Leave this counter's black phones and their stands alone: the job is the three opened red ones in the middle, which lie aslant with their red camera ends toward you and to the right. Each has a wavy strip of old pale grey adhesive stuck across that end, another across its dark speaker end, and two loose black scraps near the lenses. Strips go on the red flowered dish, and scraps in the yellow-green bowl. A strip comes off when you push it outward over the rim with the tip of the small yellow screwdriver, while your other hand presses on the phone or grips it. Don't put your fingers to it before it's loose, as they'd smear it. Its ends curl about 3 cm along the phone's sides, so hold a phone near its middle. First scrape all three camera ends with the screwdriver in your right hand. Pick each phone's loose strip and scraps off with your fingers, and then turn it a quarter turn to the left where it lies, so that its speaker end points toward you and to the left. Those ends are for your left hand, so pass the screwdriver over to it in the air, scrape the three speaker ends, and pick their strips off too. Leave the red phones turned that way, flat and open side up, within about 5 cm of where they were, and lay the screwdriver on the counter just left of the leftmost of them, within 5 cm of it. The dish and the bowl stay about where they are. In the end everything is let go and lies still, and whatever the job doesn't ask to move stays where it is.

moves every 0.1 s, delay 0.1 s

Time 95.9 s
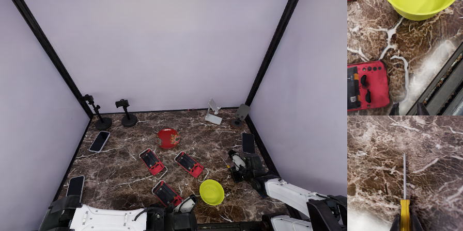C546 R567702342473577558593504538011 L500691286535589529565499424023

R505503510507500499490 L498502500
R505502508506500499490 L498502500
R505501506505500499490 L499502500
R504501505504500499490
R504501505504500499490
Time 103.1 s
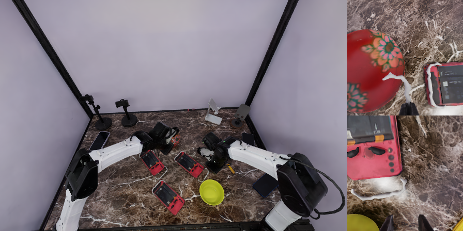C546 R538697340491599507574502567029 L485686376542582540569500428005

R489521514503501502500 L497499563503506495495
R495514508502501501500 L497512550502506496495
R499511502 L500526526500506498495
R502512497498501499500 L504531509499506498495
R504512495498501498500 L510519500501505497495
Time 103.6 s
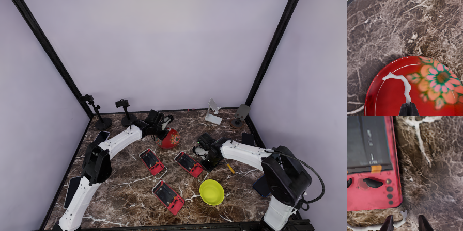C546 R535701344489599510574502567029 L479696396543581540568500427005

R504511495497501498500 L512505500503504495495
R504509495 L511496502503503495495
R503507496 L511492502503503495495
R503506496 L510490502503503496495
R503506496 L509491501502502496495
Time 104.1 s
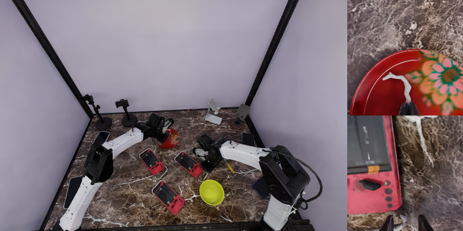C546 R535703343489599509574502567029 L480700396545580540567499426005

R503506496 L508491500502502497495
R503506496 L508492500502502497495
R502504497 L508492500501502497495
R501502499 L506493499501502498495
L505494499
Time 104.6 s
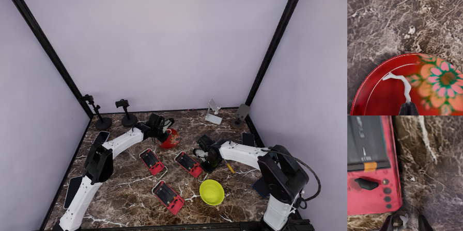C546 R535704342490599508574502567029 L481699396547579540566499425005

L504495500
L503495501
L503495501
L502495502
L501495502
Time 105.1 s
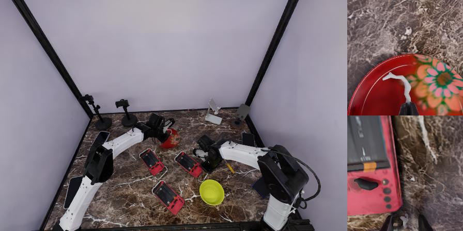C546 R535704342490599507575502567029 L482699396548579539565498424005

L500497502
hold
hold
hold
R500499500501500500472 L499501500500499500520
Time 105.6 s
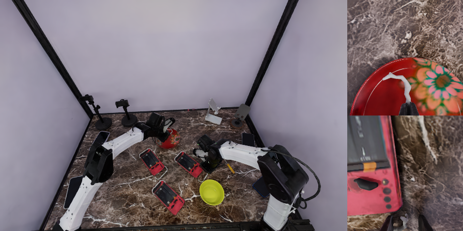C546 R535704342490599507575502567029 L483697396548578540565499424005

R500499500501500500472 L499501500500499500520
R500499500500500500485 L499501500500499500517
R500500499500500500495
R500500499500500500495
R500500499500500500495
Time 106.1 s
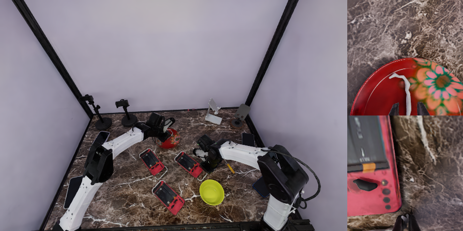C546 R536704343491599508575502567006 L483697396548578540565499424023

L499501499
L499502499
L497481493
L496460488498499501500
R499475501 L492461468497498503500
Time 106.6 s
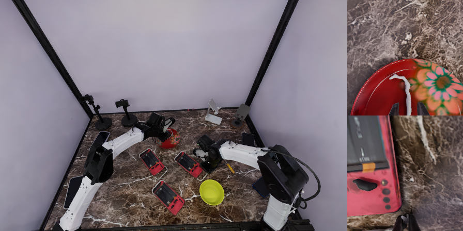C546 R536704343491599508575502566006 L483697396548578540565499424023

R498450502 L489462451497496503500
R487432515503500503495 L487469433498495503500
R476420529508500506495 L487477427498494503500
R464438542511500509495 L488486428499492503500
R457462548510500510495 L486492430499491503500
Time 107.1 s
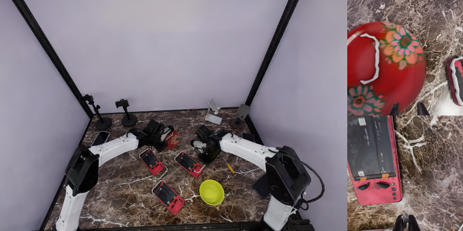C546 R530687350486598514575501567006 L479692372542584534566498425023

R451487555509500510495 L484495431499490503500
R447502561509500510495 L483494430498490503500
R442501567513500512495 L485492438499490502500
R437493571516500515495 L486493444499490502500
R434486575518500517495 L487494461500490501500
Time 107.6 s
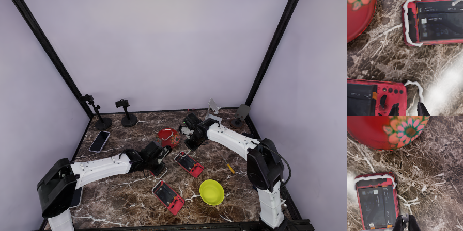C546 R512685370477594526575500567006 L475693341535589531569498428023

R434485576519500518495 L488497473500491502500
R440496569517500516495 L490497489500492501500
R447507560515499515495 L492496498501494501500
R462520540510499511495 L492496501501495501500
R475527526508499509495 L493495501501496501500
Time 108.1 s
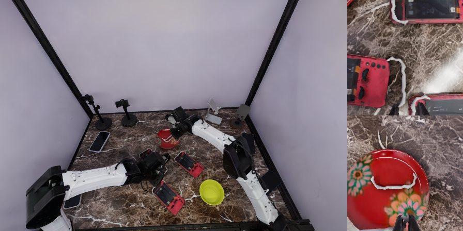C546 R490688395464583542575499566006 L473693331533589531573497432023

R484518514506499507495 L493495501501497501500
R488508511505498507495 L494495501
R489498510505498506495 L494496500
R490496508504498506495 L495498499
R492498506503498504495 L495501499
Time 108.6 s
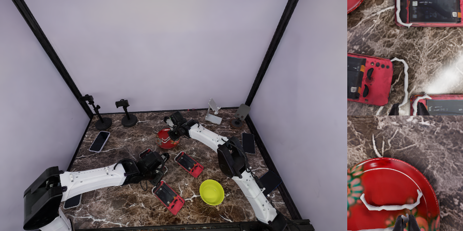C546 R487696398461580545575499566006 L473691332532588534575498434023

R493499504502498504495 L496503498
R493497504502498503495 L498503499
R494498504501499503495 L499502499
R495498503501499503495
R496498503
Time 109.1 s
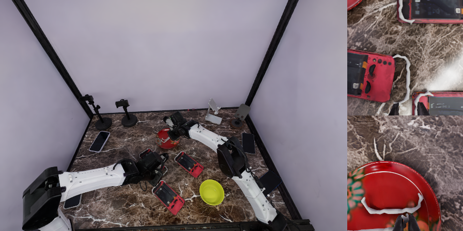C546 R486697399459579545575500566006 L472692331531589533575499434023

R497496503
R498496503
R499496502
R500497502
R500497502
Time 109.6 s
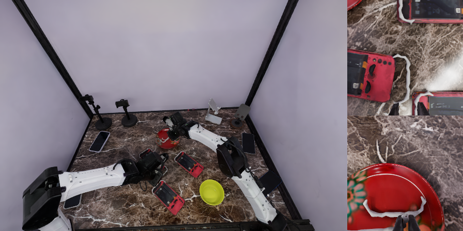C546 R485696399458578546574501567006 L472692331531589533575499434023

R501497501
R501499501
hold
hold
R501500500500500499520
R501500500500500499520
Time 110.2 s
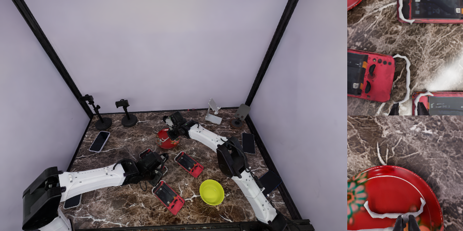C546 R485696399457578546574501567007 L472692331531589533575499434023

R501500500500500499517
R502502499
R502503499
R502503499
R502503499
R502502499
R505481495498504500500
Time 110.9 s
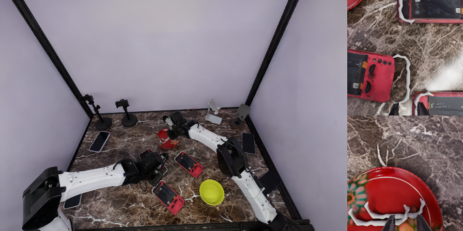C546 R485695399457578546574501567025 L472692331531589533575499434023

R508459490497509500500
R517461477492522502500
R524464465490534504500
R529471454488543505500
R532478450487549505500
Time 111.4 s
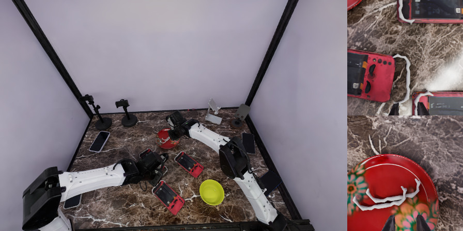C546 R491692391469584545588507548025 L472692331531589533575499434023

R534484453487552505500
R540492452486554504500
R544496451485555504500
R545495449485555503500
R544493448485555503500 L509507508
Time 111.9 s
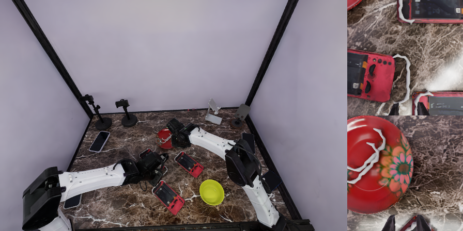C546 R501692375490591540599513496025 L472692331531589533575499434023

R543492446485555503500 L518514515501500499500
R544493443485555502500 L521522518
R544495441484555501500 L523523520502500497500
R540494444485550501500 L516515516503500496500
R535494447485546502500 L512507512503500496500
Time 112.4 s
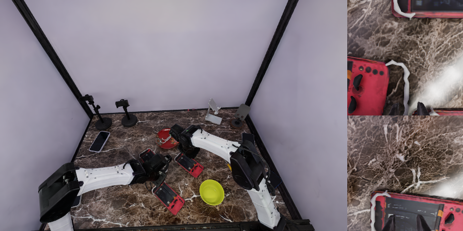C546 R516694356510597520573507432025 L475703334528591531575500434023

R528493456488536502500 L509501510503500496500
R523492465491528501500 L505501507
R517491475494518500500 L503504505
R513491483496511500500 L500506504
R512491487497507500500 L499507503
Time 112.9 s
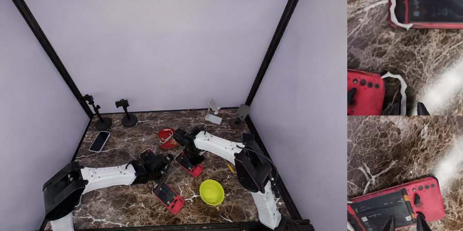C546 R520694347512599509550502413025 L477702335532589534575498434023

R511491488497504499500 L498507502
R511490489498503499500 L497506502
R511490490498503499500 L497506502
R510490492 L497506502
R508494495 L497506501
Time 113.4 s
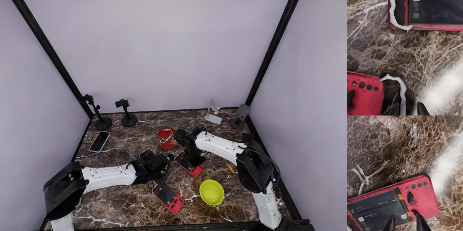C546 R521693345512599507546501411025 L478703336532588534575498434023

R505499497 L497504501
R503503498
R501503499
R499502500
R499502501
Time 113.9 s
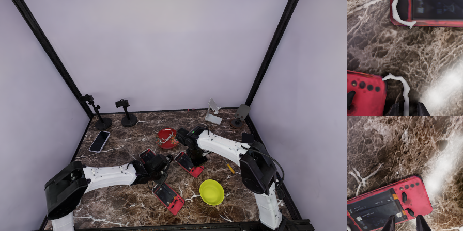C546 R523691344513599506545499411025 L477704336531589534575499434023

R499502501
R499502501
R499502501
R499502501
R499502501
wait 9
L500499500500500501476
L500499500500500501476
L500499500500500501488
L500499500499500501495
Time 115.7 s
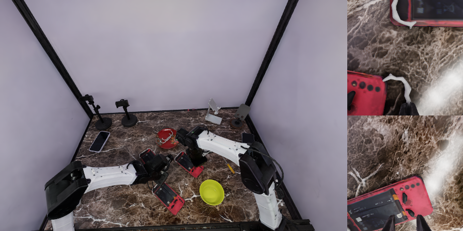C546 R523692344513599506545499411025 L477704336531589534575499434005

L500499500499500500495
L501499500499500500495
hold
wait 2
L502499501
L502476502
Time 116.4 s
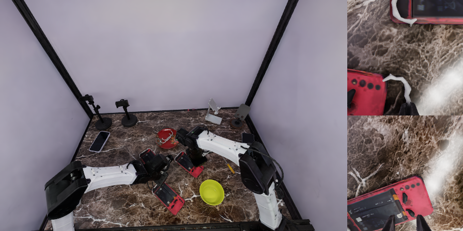C546 R523692344513599506545499411025 L476704336530589533575499434005

L503455503
L506439517502500498495
L507429529503500497495
L508442549505500496495
L507462560505500497495
